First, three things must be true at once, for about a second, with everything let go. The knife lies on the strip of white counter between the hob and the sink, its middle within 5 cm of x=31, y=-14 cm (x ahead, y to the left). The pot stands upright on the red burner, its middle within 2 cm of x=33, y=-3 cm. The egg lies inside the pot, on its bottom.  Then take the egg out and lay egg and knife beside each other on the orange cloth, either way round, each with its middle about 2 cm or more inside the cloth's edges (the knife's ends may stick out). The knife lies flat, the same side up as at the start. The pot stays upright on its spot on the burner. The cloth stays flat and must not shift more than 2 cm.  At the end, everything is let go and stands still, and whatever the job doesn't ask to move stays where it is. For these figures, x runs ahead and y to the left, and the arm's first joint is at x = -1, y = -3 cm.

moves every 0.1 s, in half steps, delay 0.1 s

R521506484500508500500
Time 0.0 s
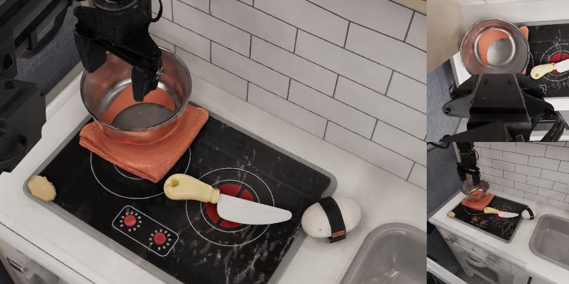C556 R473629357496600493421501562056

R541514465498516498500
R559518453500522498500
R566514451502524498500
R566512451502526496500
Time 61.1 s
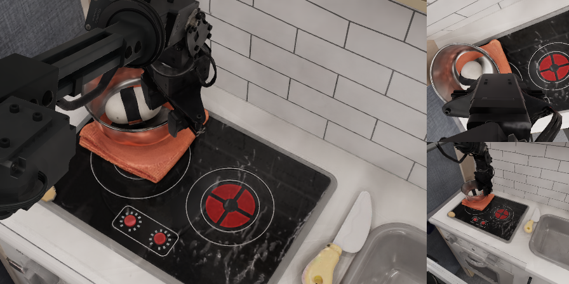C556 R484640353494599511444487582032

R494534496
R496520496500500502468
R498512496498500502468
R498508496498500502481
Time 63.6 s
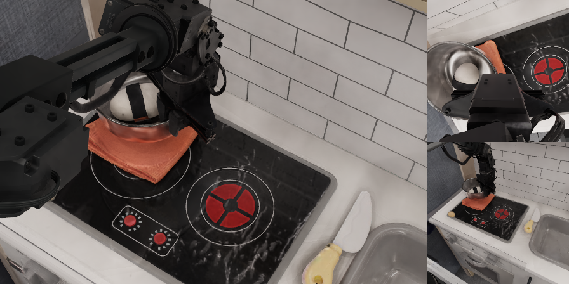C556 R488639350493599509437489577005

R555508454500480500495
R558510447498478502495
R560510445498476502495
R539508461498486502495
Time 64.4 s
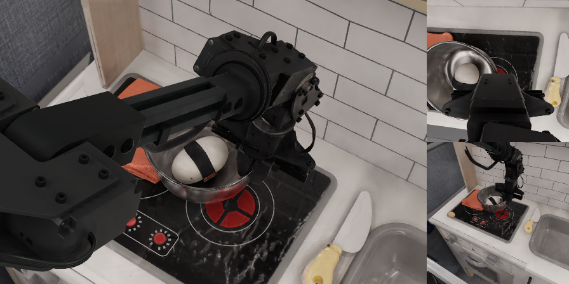C556 R508640334492599507415489552005

R526516474498490502495
R522516478498490502495
R519518481496492502495
R511516487496496502495
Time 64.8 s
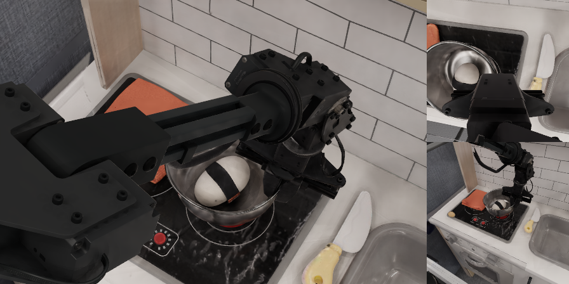C556 R512641330492599507412489545005

R504518494498496502495
R500520496
R500524496498498502495
R502526496498496502495
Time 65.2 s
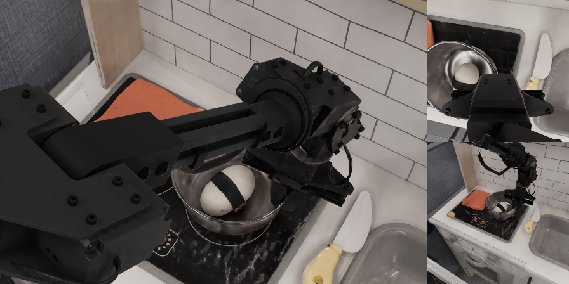C556 R513643330490599506410489543005

R500526494
R500522496
R500516498498500500519
R500512498498500500519
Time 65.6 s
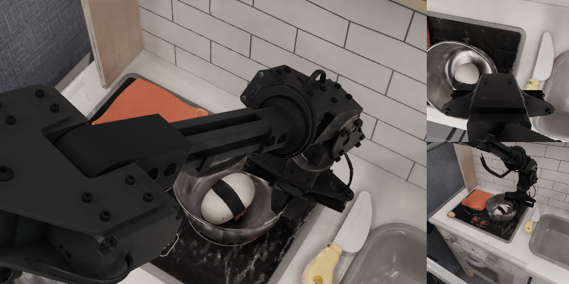C556 R513645329490599505410488542008

R498512498500500500515
R498512498
R498512498
R496510498
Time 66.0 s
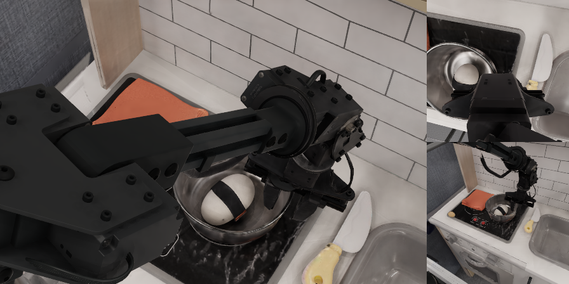C556 R514645329491599506410489542023

R498506498
R498504498
hold
hold
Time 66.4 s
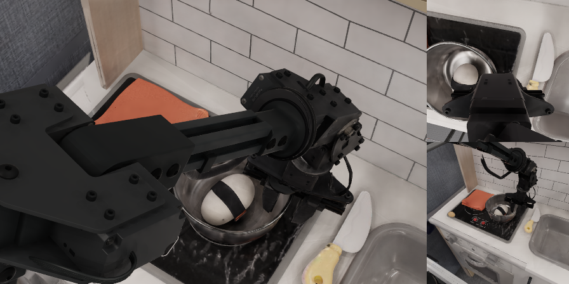C556 R513646329490599505410489542023

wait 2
R502480502
R506460502
R486446495498508496532
R463440489495516492532
R450444502495514488520
